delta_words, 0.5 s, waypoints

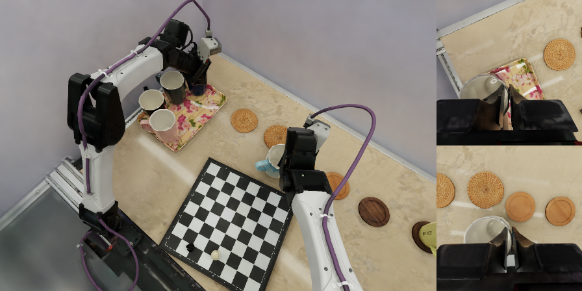R 221 662 255, 37 72 59, 86 -3 -50, 9. L -56 661 560, 63 72 31, 47 -3 -88, 9. Camera 762, -1 91 42, 100 1 0

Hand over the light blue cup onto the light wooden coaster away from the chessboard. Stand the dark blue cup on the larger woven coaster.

R right 25 up 93 near 2 tipaway 2 ccw 7 tipright 1 close 9 L right 14 up 85 near 10 tipaway 2 ccw 5 tipright 1 close 9
